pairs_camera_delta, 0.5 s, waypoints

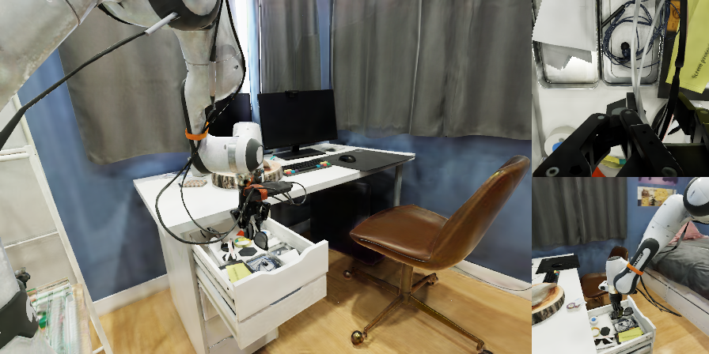R -43 179 834, 4 97 25, -81 18 -55, 35. Camera 369, -6 -96 -28

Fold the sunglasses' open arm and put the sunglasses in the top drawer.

position x=+18 y=+56 z=+11 rotation rx=+1.4 ry=-0.8 rz=-1.3 grip=-14
